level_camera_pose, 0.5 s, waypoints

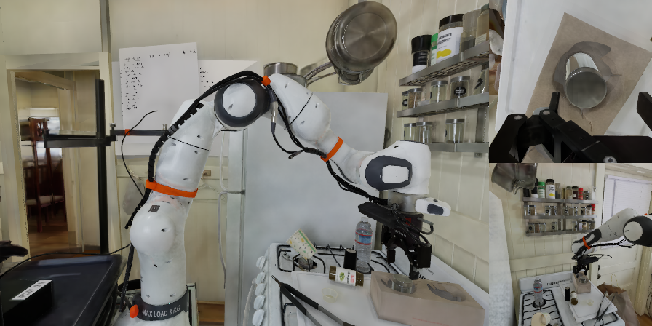R 437 341 621, 2 100 0, -11 0 99, 77. Camera 522, 0 10 99, 100 -3 0
R609585405502600500489500599077

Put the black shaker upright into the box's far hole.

R599582427505600501489500599080
